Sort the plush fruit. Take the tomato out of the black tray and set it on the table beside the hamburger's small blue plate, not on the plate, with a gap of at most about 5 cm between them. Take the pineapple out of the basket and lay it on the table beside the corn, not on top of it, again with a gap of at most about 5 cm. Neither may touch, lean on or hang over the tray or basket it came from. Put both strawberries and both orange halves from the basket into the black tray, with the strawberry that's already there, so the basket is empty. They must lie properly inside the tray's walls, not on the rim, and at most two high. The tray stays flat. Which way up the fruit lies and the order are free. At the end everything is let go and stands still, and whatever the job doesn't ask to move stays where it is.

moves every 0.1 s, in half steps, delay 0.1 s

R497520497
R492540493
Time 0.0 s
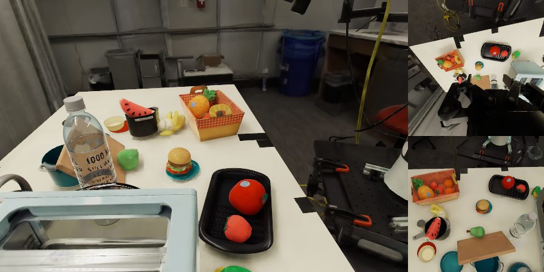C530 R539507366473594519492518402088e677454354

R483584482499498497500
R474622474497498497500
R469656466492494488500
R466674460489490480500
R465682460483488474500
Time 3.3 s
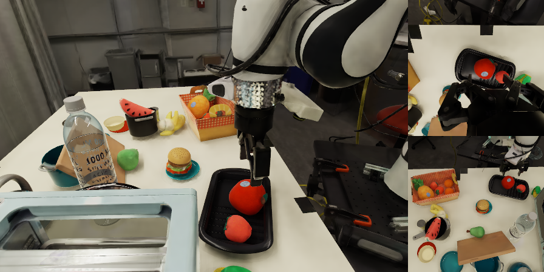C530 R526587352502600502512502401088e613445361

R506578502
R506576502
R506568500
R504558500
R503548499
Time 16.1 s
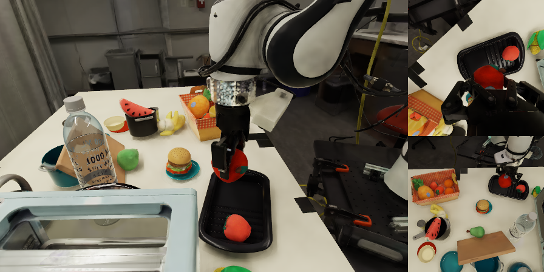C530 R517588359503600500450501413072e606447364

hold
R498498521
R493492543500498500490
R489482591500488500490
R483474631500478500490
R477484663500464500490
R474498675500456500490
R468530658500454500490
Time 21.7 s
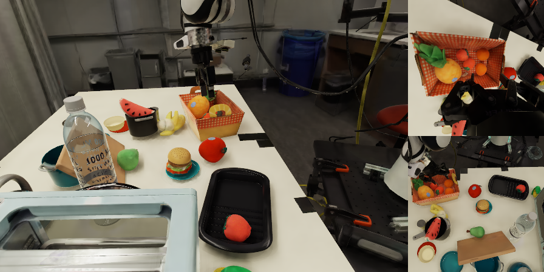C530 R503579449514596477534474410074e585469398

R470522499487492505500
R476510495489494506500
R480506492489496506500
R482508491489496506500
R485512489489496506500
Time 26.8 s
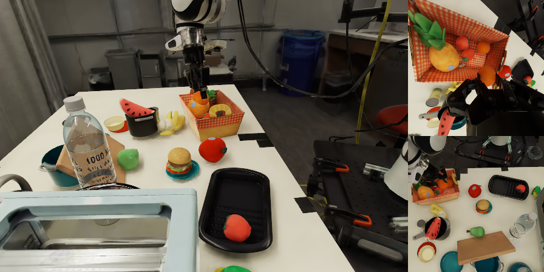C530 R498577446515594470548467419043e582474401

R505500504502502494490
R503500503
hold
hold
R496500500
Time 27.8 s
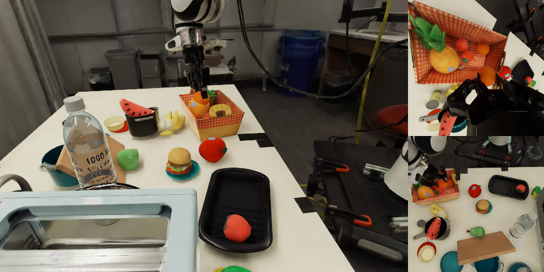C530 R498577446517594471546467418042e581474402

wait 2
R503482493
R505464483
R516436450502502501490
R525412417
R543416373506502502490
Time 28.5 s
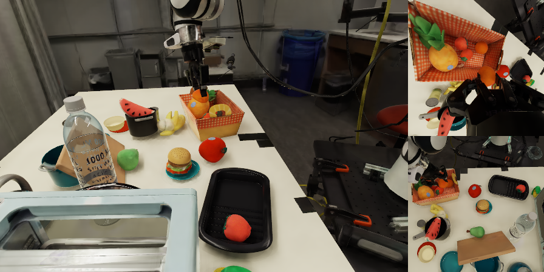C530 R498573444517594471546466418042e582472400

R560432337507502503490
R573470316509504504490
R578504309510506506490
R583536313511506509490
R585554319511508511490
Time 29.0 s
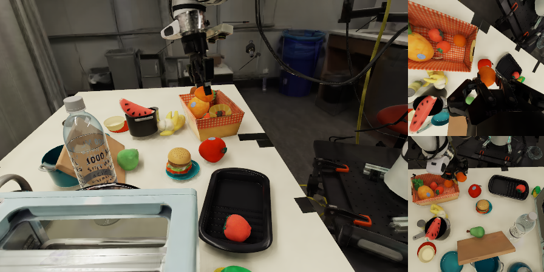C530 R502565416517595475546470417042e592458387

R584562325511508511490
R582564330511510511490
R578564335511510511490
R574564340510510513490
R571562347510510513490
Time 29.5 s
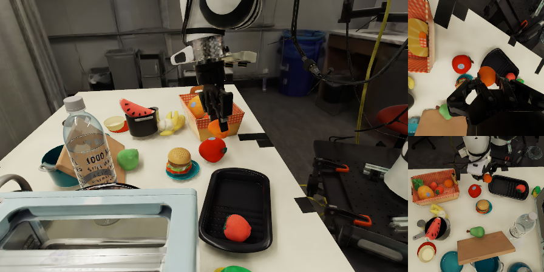C530 R512577383515597481546476414042e601450374

R567560357508510512490
R562556374507508509490
R557554387507508509490
R547548407505508509490
R541546420503508508490
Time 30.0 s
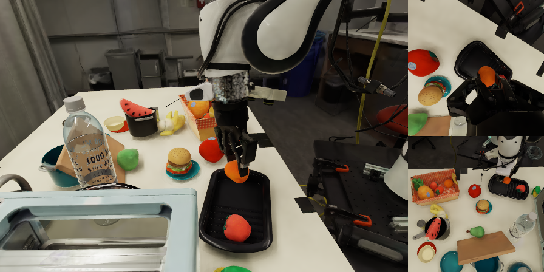C530 R521589356513598485545481413042e603448367

R531552446501508507490
R523562466501508507490
R515568485500506506490
R510570496500506504490
R508560501500504504490
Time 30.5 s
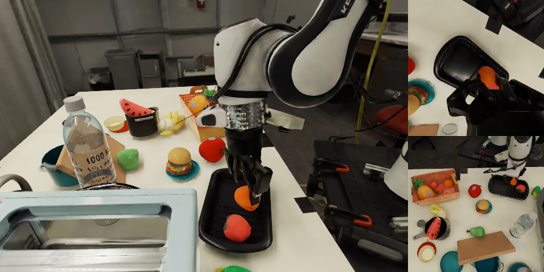C530 R526597346511598486544483412042e600449364

R507548505500504504490
R503530508502504505490
R503516510502502505490
R502506512502502505490
R502502512504502506490
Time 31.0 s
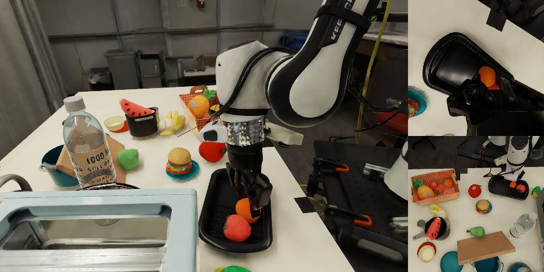C530 R526606345511598484543481412042e594452366

R502502512504502506490
R502502512504502506490
R504502510
R508502507
R507498505
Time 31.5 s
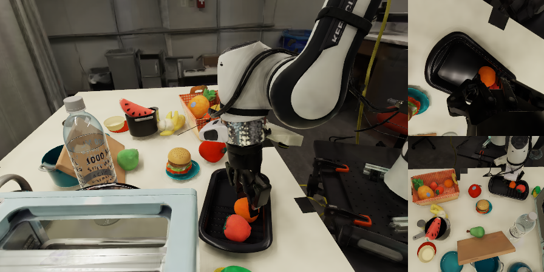C530 R526606345509599485543483411042e594452366

R505496504
R503494503
R503494503
R502494501
R502496501
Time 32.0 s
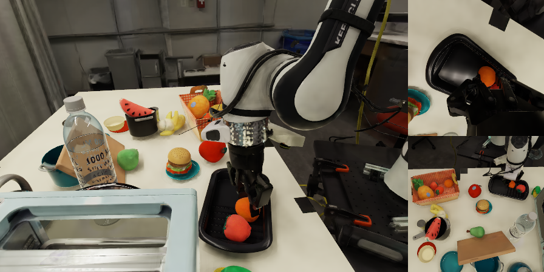C530 R526606346508599486543484411042e594452366

hold
hold
hold
hold
hold
R501500498499500497523
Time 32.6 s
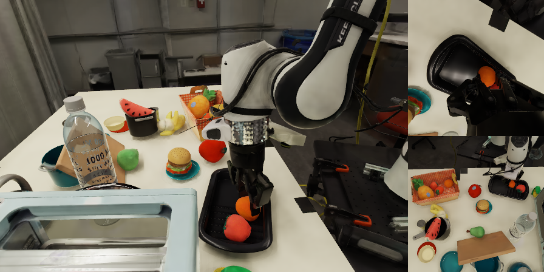C530 R527606346508599486543484411042e595452365

R501500498499500497523
R501498498499500497523
R500498500499500497515
R500480500499500497505
R497462501
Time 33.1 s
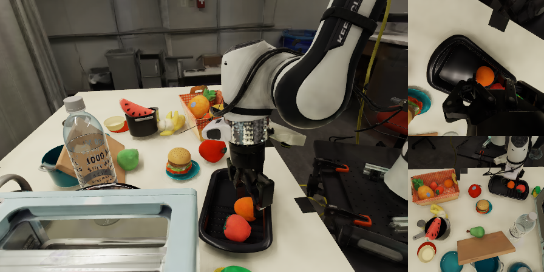C530 R527606346508599486543484411065e595452365

R494438510
R491422516
R489412549501502503500
R488410582503502503500
R486410619505502504500
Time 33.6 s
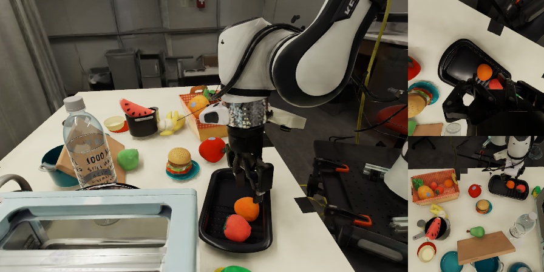C530 R526597348509599488543485411065e601448364

R486410645509502504500
R484416662513500505500
R482420666516500504500
R482426666517498505500
R482432666519498506500
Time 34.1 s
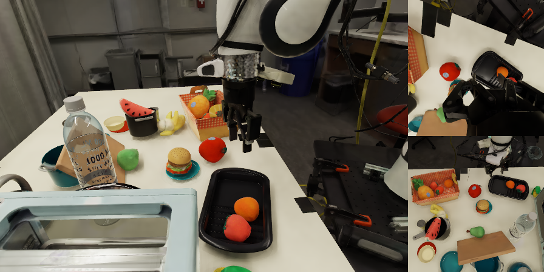C530 R523580377505600496538495408065e614444365

R480438667519498506500
R481444669521498506500
R480452671521500506500
R479458673522500505500
R476470676520500504500
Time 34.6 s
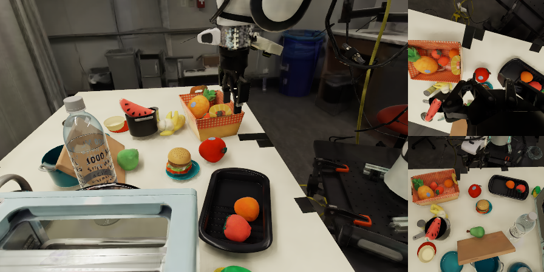C530 R521568408500599511535510407065e617444368

R471482678519498506500
R465508680517498505500
R459530684517496505500
R457562668514496503500
R457586653511496505500
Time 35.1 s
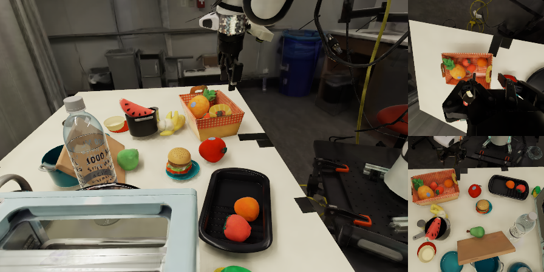C530 R519563440498597525531524408065e614445375

R458600619507494503500
R461602594506494502500
R465586564504494502500
R468570545503494503500
R473546530503494503500
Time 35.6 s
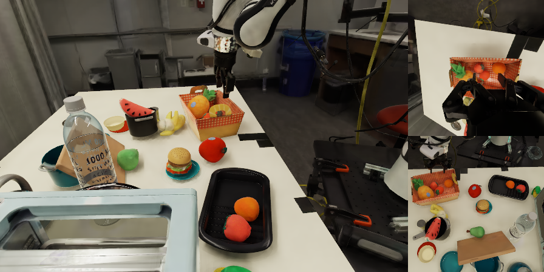C530 R517577458497596529531528409065e602451385

R478528521
R481518516
R483514515
R484514513
R487516512
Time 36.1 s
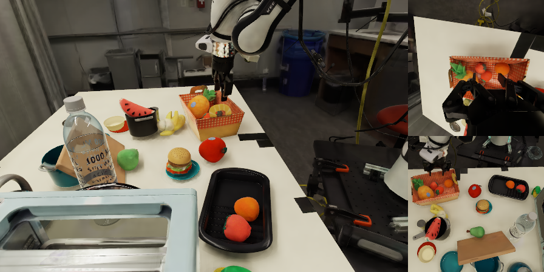C530 R515579460497595530532529410065e599453387

R489516511
R492514510
R495508507
R497502503
hold
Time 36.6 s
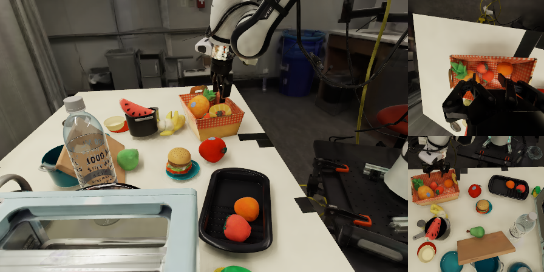C530 R514582461496595530533530410065e598455388

R500496496
R500496496
R502496494
R503496497
R505496498
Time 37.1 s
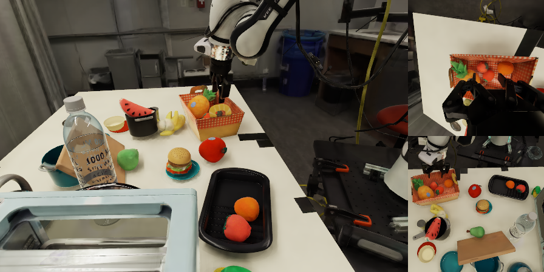C530 R513582461495595530533530410065e597455389

R505496498
R503496497
R503496497
R503496497
R503516503
R501536509503500499500
R500562517
R495584522504502500500
R493594527
R489594532
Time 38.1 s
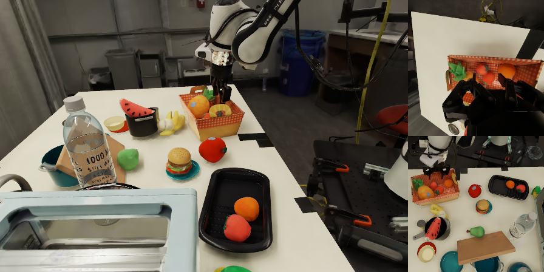C530 R514586462496595531534531411065e596456390

R485582533
R481572531
R480560528
R481552527
R484542524
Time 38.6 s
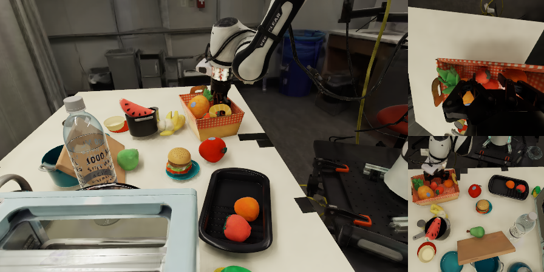C530 R514600466496595531533530411065e589463395

R485536520
R487526516
R488520513
R488514513502502501460
R491512511502502501460
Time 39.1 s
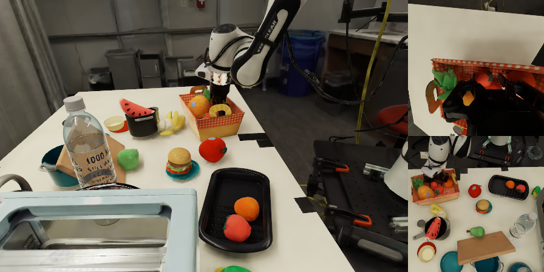C530 R513603467496595531533531411063e587466397

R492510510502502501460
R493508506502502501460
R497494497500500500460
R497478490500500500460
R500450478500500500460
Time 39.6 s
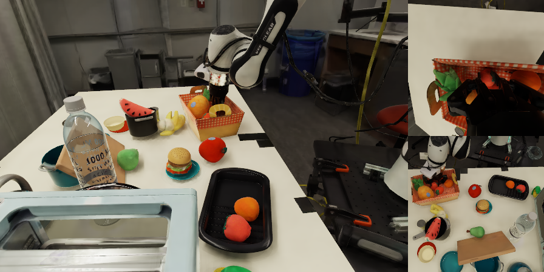C530 R512604469496595532532531411041e586467397

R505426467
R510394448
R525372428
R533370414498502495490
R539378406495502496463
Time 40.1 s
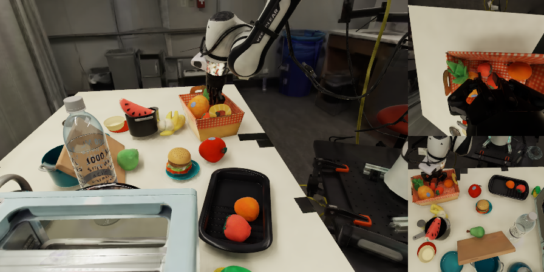C530 R509591466494594534533534412034e590462393

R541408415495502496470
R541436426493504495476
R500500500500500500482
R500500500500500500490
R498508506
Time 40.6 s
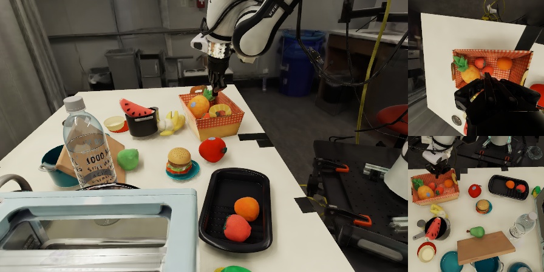C530 R510578458493593535533535412001e598453385

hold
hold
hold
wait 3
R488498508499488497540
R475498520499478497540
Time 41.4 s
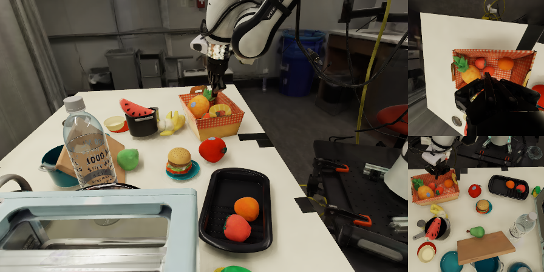C530 R509579459493593535533535412002e597454386

R456500534499454493540
R442504546495434491540
R439510549493430491540
R441510549493432491540
R448512542494448493540
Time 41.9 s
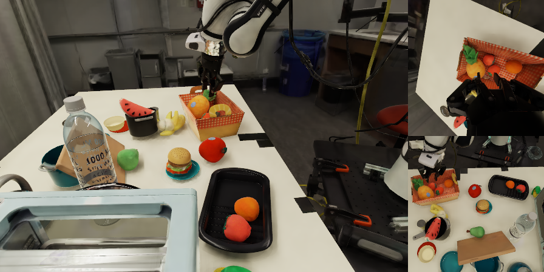C530 R503577465488594533560533427048e595457391

R452510532493462495536
R465508518494476498526
R478508506494486500516
R489506500494492500507
R495504496492496499500
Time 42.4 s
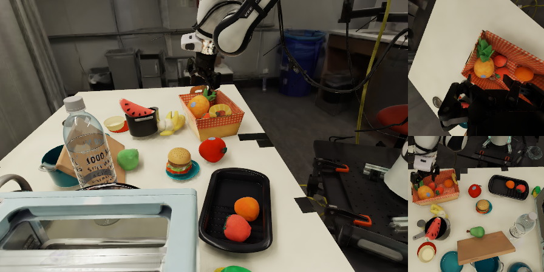C530 R496578470484594530573532439088e593461396

R498502495494496500500
R500502496494498500500
R502502496494498498500
R503502497
hold
